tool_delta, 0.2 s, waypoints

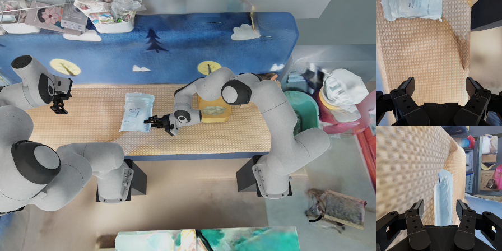R -242 1312 523, -94 35 -1, -35 -94 4, 52. L -577 997 498, 0 100 0, -3 0 -100, 80. Camera 1360, 0 93 36, 100 0 0

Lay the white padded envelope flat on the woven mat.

R506520458499501496501 L500500500500500500499
